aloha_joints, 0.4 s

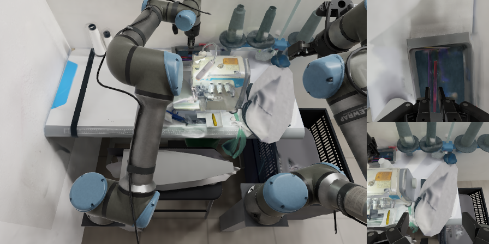R joints -73 -55 -112 -78 82 16, 378 -368 404, 47 -2 -88, -2 -100 1, 87. L joints -104 -142 -51 -79 88 -103, 755 -27 77, -1 0 -100, 100 -2 -1, 16. Camera -160 32 919, 50 -2 -87, 0 -100 2
[-1.813, -2.471, -0.883, -1.373, 1.543, -1.799, 0.18, -1.273, -0.957, -1.959, -1.355, 1.438, 0.277, 1.00]

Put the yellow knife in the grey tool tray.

[-1.797, -2.191, -1.241, -1.296, 1.609, -1.623, 0.24, -1.273, -0.957, -1.959, -1.355, 1.438, 0.277, 1.00]
